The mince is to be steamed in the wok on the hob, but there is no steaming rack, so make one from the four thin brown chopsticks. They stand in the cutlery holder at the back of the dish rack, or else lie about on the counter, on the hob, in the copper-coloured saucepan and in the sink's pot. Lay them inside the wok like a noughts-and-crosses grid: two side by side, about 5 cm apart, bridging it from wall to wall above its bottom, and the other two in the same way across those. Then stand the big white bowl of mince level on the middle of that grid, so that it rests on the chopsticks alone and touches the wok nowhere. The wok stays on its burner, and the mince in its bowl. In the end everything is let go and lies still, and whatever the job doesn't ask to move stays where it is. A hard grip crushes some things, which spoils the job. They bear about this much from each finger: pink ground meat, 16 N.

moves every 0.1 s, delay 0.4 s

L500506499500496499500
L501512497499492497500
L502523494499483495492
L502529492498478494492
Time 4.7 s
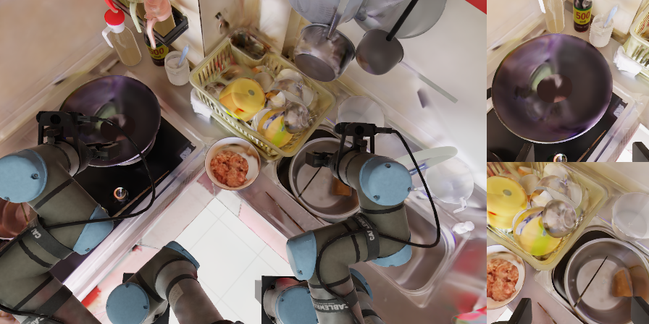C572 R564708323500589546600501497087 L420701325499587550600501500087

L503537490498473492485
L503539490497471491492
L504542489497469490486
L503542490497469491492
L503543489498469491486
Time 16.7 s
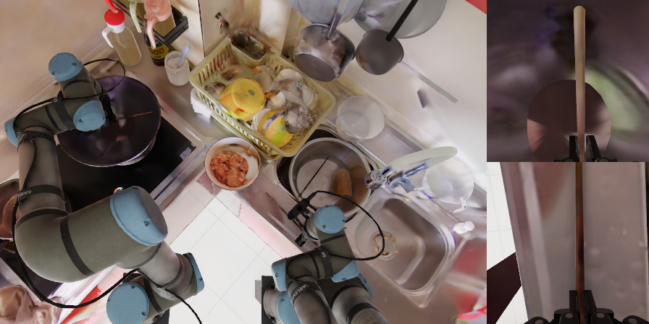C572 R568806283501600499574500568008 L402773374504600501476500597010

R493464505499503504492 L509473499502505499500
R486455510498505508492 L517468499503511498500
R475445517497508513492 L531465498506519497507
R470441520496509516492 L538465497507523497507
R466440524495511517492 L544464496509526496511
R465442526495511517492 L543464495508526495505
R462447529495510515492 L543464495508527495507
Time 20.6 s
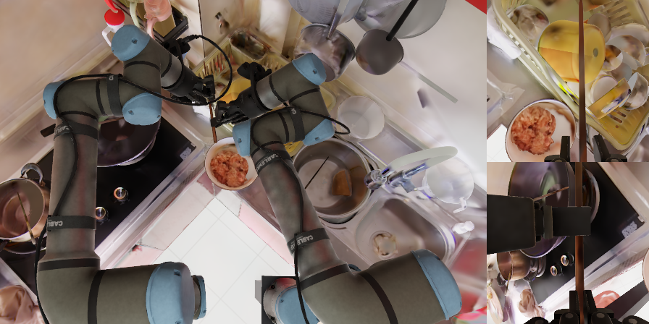C572 R489723349429570489569572511008 L487724367548588508587452513024

L500500500500500500491
L500500500500500500492
L500500500500500500492
L500500500500500500492
hold
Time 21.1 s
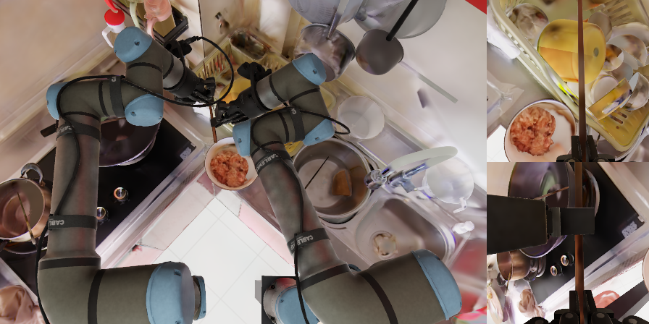C572 R489723349429570489569572511008 L487725367548588508587452513007

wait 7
R500500500500500500532
R500500500500500500532
R500500500500500500532
R500500500500500500521
R500500500500500500509
hold
hold
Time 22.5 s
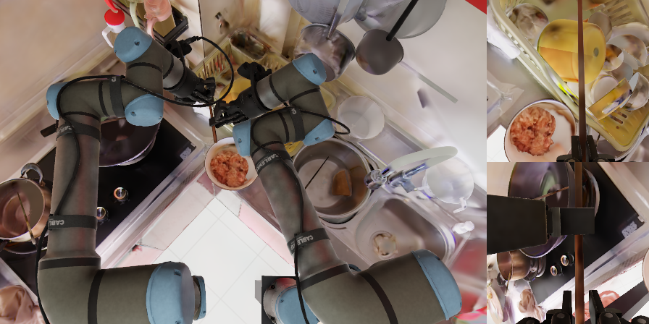C572 R489723349429570489569572511024 L487725367548588508587452513007

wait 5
R507493501
R514486502
R532492498498504494495 L490502499
R545503492496508488495 L479505497
R557522484495512484491 L461508495498492501493
R559533481494512484500 L452509495496485503493
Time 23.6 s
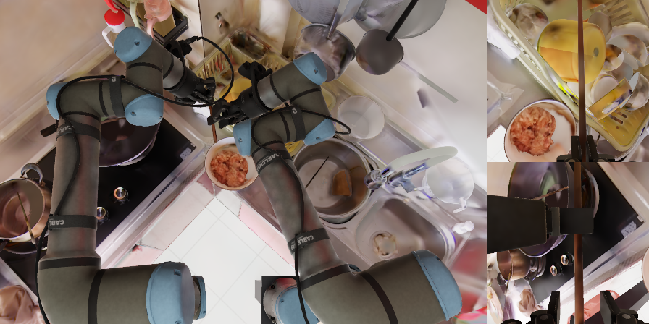C572 R490721349429570489569571511040 L487725367548588508587452513007

R560541479494511488495 L446509496493475505493
R560540480495509492500 L448509497492471506493
R560541480496508495500 L449509498491468506493
R560541481496508496500 L449509498491468506493
R560541481496508497500 L449508498491468506493
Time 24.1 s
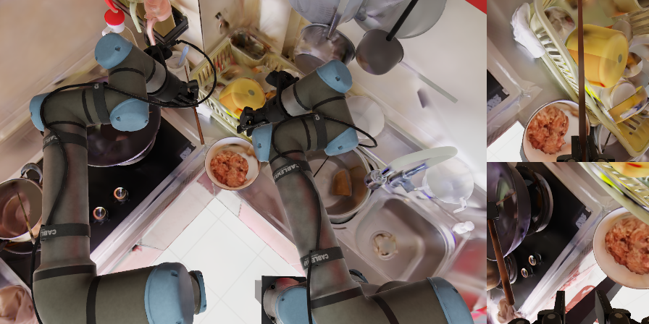C572 R512727344442581493582557496030 L474728366545589510585454525007

R560541480496507497500 L449508497491467506493
R558543481495507496500 L449508497491467506493
R557545483494508495500 L449509497490467506493
R552553488491511492500 L449509498490468506493
R548558491488512489500 L449509498490468506493
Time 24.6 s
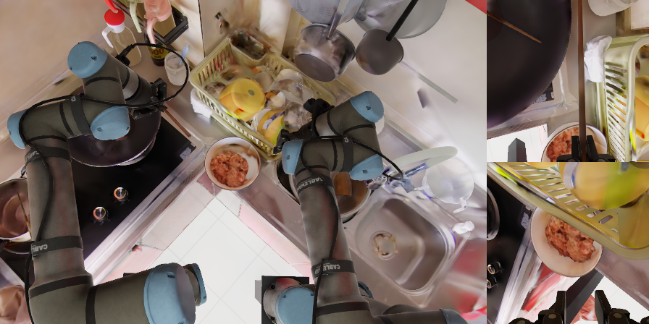C572 R540746335448585494584550481029 L450732365529594515565469569007

R539565497484514485500 L449509497491468506493
R534568501483515484500 L449509497491468506493
R526566504483515483500 L452508497491470505493
R522562504483514484500 L455507498491471505493
R516547503487510488500 L466506498493478504493
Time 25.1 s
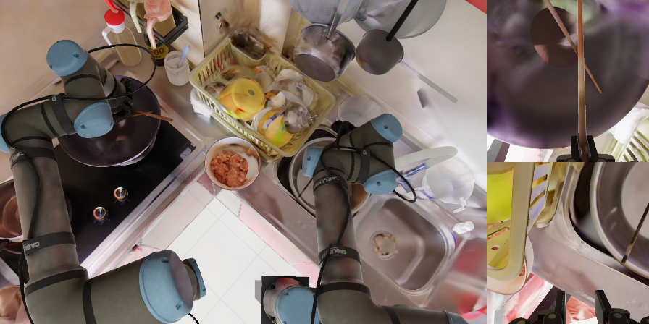C572 R564768329458590490585536462029 L427736364512599511523486596007

R512535504490508491500 L474505499495483503493
R506517502496504496500 L487502499498492502493
R502508502498502498500 L494500500499497501493
hold
hold
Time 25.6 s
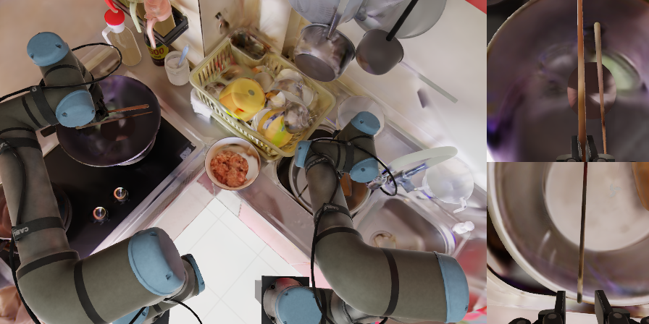C572 R575795330476594474580504439029 L408739363502600501481499598007

hold
hold
R498505498 L500510500
R497509497 L500520500
R496517494 L500541500
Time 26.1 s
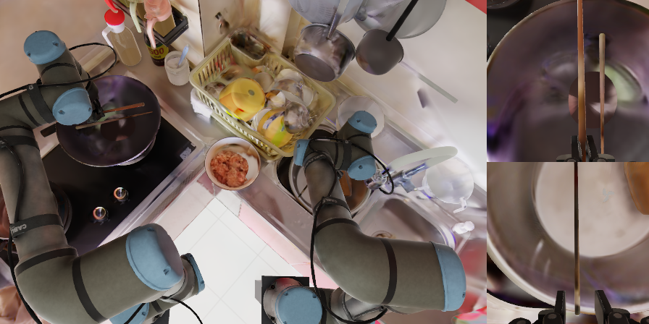C572 R576798331478594472578500437029 L406740363500600500476500597007

R495521493 L500552500500499500493
R493527491 L501563499
R492529490 L501565499
R493527490 L501556499
R495523492 L501544500
R496516495 L501527500
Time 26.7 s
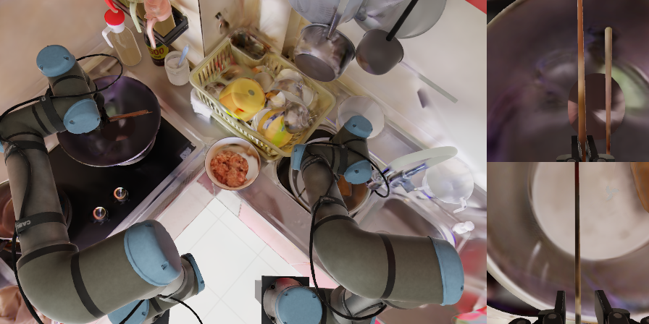C572 R575804329478594472578500437029 L406754363500600500476500597007

R497512496 L500519500
R498506497 L500508499500500500514
R499503498 L500504499500500500505
L500500499500500500505
hold
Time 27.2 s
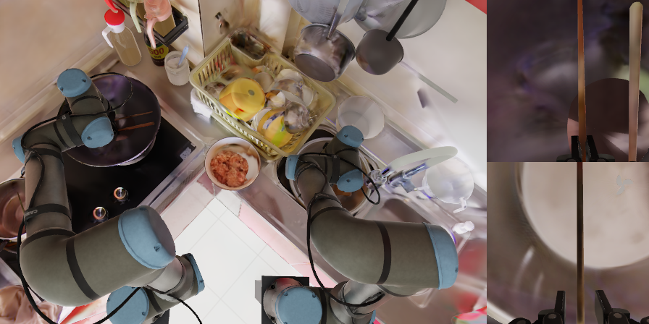C572 R572814326478594472578500437029 L406775362500600500475500597007

hold
hold
hold
hold
hold
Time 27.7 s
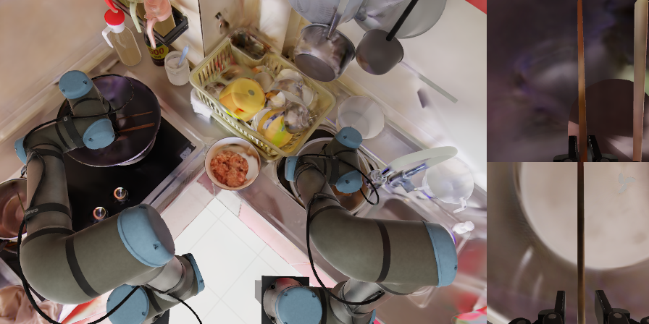C572 R572815325478593472578500437029 L406776362500600500475500597012

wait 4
R500500500500500500470
R500500500500500500470
R500500500500500500472
R500500500500500500487
R500500500500500500493
R500500500500500500493
R500500500500500500493
hold
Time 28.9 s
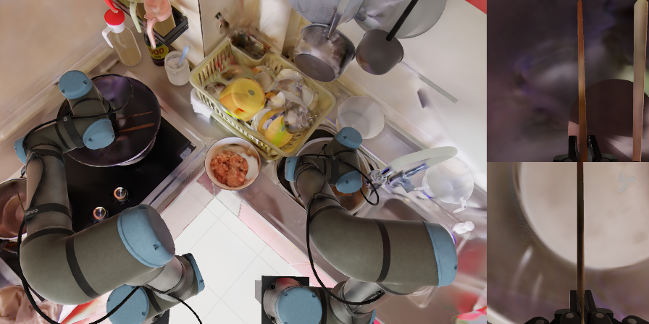C572 R572815325478593472578500437007 L406776362500600500475500597012

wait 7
R502492494 L500493500
R504484487 L500486500
R504464485500498499493 L506476502502504499500
R502450488500497498493 L512472502503508498500
R497434499500495497493 L525468503505516497506
R493428507500495496493 L532467503506521496506
R491423513501494496493 L538466504508524496509
R491424512501494496493 L537466504508524495500
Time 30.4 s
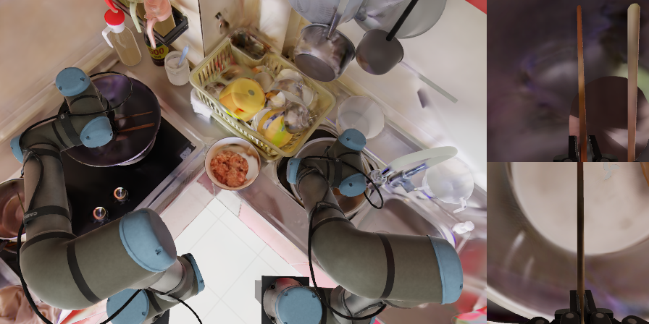C572 R573807321479593472579499438007 L407771362501600500478500598012

R491423512501493496493 L539466503507524496506
R490424512500493496493 L538466503507525495500
R490424512500493496493 L539466503507525496500
R489424512500494496493 L538466503508525495500
R479428514503492500493 L539466503508524496500
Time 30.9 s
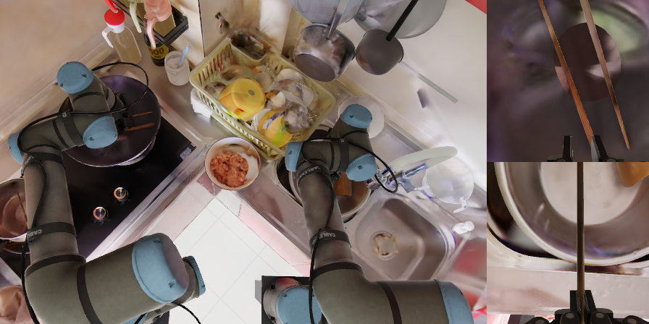C572 R569774324486594470584495445007 L422756363509599509511490599020

R469433516505491504493 L538466503508524495500
R450450518508488512493 L538466503507524496500
R439462520510487517493 L538466503507525495500
R429477520511486522493 L539465503507525496500
R427482521512486524493 L539466502507525495500
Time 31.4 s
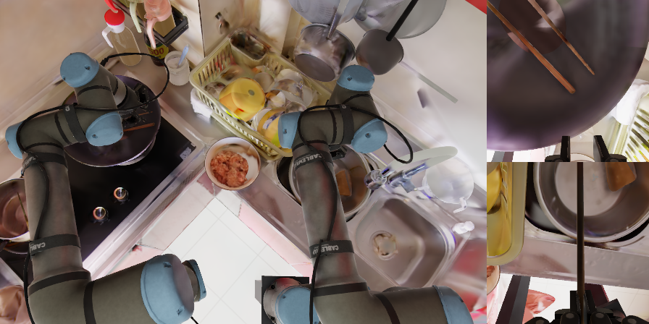C572 R563741330494595470589492455007 L439741364521597514546477586024

R425487520512486525493 L539466502507524496500
R425489519512486524493 L538467502507524495500
R426489519512486524493 L538467503508524495500
R426490519512486524493 L537468503507524495500
R430492517511487524493 L533472502506522496500
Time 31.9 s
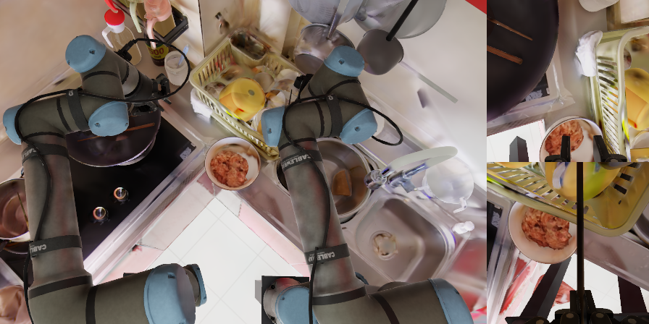C572 R533727339470594482594525476007 L456725365534593514573465559024

R434494514510488522493 L529475502505519497500
R450500507507493517493 L521483501504514498500
R463505502504496513493 L517487502503510498500
R483506498501499507493 L509494501502505499500
R493502499500499503493 L504497501
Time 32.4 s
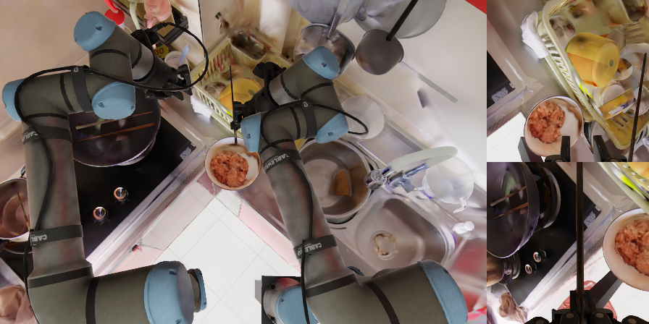C572 R500723348439579489579561503007 L472711365545589509585454525024

hold
hold
hold
hold
L506510501
